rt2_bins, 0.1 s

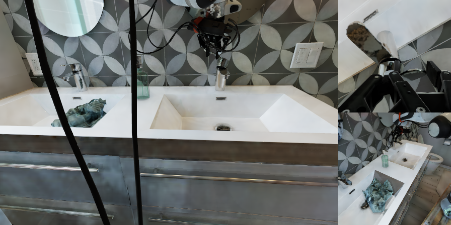R 798 -149 174, 41 4 -91, 27 95 17, 44. Camera 14 -273 272, 82 37 -44, 39 -92 -4

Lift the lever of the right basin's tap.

0 128 128 128 128 128 128 127
